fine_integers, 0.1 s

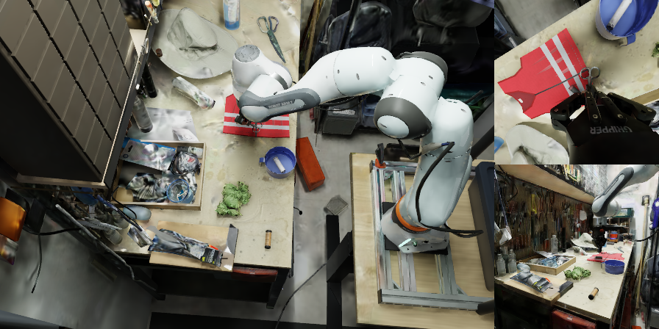R 545 -286 77, 0 -1 -100, 43 90 -1, 8. Camera 475 493 1265, 4 -46 -89, -100 -9 0
54505,-28574,7673,-6876,-30650,155,829

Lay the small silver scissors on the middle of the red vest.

54644,-33118,6944,-6906,-30812,241,9
